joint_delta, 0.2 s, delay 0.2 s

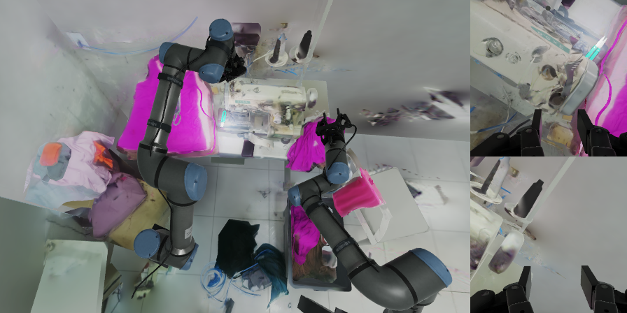R joints -43 -125 -78 8 59 -30, 776 -38 399, 94 25 -22, 34 -74 58, 51. L joints -83 -124 -34 -101 88 -224, 767 423 418, 20 -2 -98, -75 65 -16, 36. Camera 100 116 1325, 34 14 -93, 39 -92 0

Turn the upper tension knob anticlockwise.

R571338579694446396499 L500500500500500500501
